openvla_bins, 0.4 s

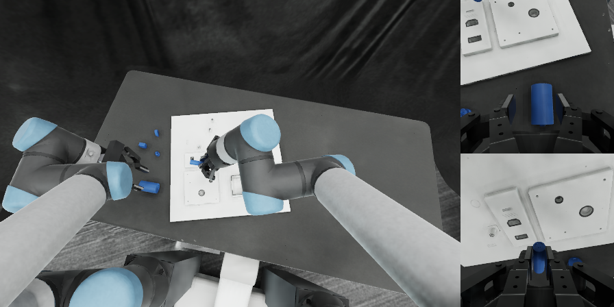R -78 27 693, -50 24 83, -18 91 -37, 13. L -274 76 702, 49 41 77, -17 91 -37, 46. Camera 758, 0 -37 -93

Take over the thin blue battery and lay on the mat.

128 128 128 128 128 128 0 167 105 125 128 126 129 137
